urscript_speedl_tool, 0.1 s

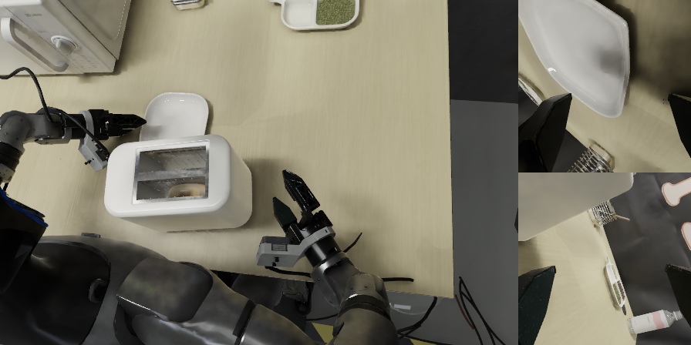R -80 589 154, -52 8 85, 33 -90 28, 80. L -407 680 336, 62 73 29, -78 61 11, 72. Camera 713, -19 94 30, 98 20 0

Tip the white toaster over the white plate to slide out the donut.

speedl(in_tool([0.001, -0.012, 0.012, -0.11, 0.07, -0.27]), a=5) # right
rq_move(4) # right
speedl(in_tool([0.017, 0.011, -0.064, 0.16, -0.10, -0.04]), a=5) # left
rq_move(23) # left
